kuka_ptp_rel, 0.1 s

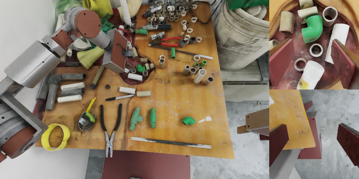R joints 137 -59 -112 -91 59 125 40, 406 -362 83, -9 15 -98, -16 -98 -14, 63. L joints -141 -104 127 -42 -39 75 55, 661 78 48, 5 -41 -91, -100 -6 -3, 45. Camera 348 -58 589, 32 18 -93, 13 -98 -15

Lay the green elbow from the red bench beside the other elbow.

R: GRIP(63.0)
L: PTP_REL {A1 -0.06, A2 -0.01, A3 0.05, A4 0.15, A5 -0.06, A6 -0.08, A7 0.11}
L: GRIP(44.6)
